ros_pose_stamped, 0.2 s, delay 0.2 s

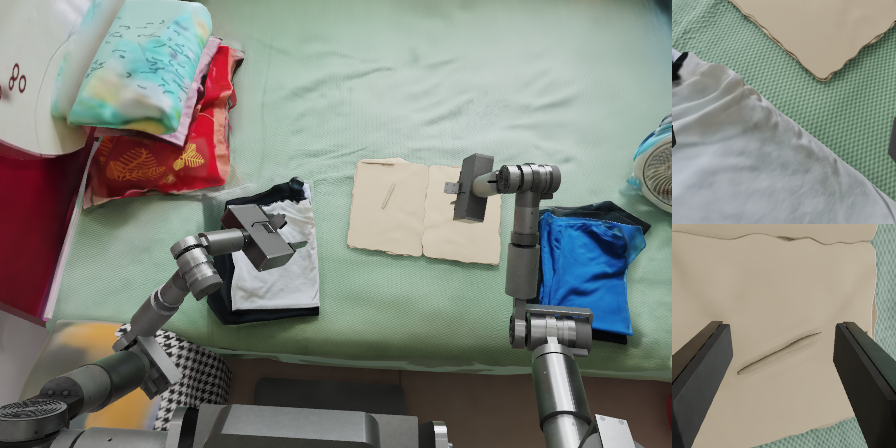R 648 -307 131, 39 11 -91, 92 -13 38, 39. L 500 98 180, 47 -53 -70, -75 -66 0, 80. Camera 42 -40 1194, 43 3 -90, 6 -100 -1
right_pose: {position: {x: 0.6478, y: -0.3067, z: 0.1307}, orientation: {x: 0.728, y: 0.654, z: 0.187, w: 0.091}}
right_gripper: {position: 0.0394}
left_pose: {position: {x: 0.4999, y: 0.0980, z: 0.1802}, orientation: {x: 0.841, y: -0.380, z: 0.351, w: 0.159}}
left_gripper: {position: 0.0800}

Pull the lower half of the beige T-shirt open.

right_pose: {position: {x: 0.6362, y: -0.2939, z: 0.1116}, orientation: {x: 0.733, y: 0.658, z: 0.163, w: 0.058}}
right_gripper: {position: 0.0501}
left_pose: {position: {x: 0.5001, y: 0.0981, z: 0.1801}, orientation: {x: 0.841, y: -0.380, z: 0.351, w: 0.159}}
